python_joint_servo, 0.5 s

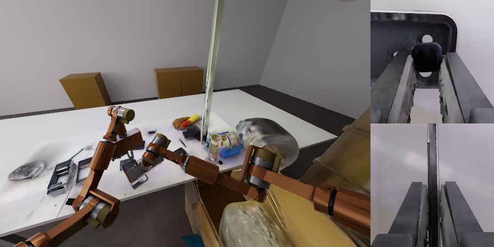R joints 13 102 35 -54 28 72 28, 738 218 90, 39 35 -85, 67 -74 0, 4. L joints -11 94 -90 -72 2 131 -64, 804 298 125, 0 0 -100, 69 -72 0, 9. Base. Camera 368 0 648, 82 0 -57, 0 -100 0
right.servo_j([0.222, 1.786, 0.610, -0.939, 0.490, 1.261, 0.497])
right.gripper.move(0.004)
left.servo_j([-0.187, 1.645, -1.576, -1.264, 0.034, 2.293, -1.109])
left.gripper.move(0.009)
base.move(0.000, 0.000, 0.000)

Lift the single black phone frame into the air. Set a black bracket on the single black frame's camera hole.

right.servo_j([0.237, 1.787, 0.592, -0.932, 0.511, 1.252, 0.507])
right.gripper.move(0.000)
left.servo_j([-0.181, 1.646, -1.576, -1.262, 0.035, 2.285, -1.109])
left.gripper.move(0.003)
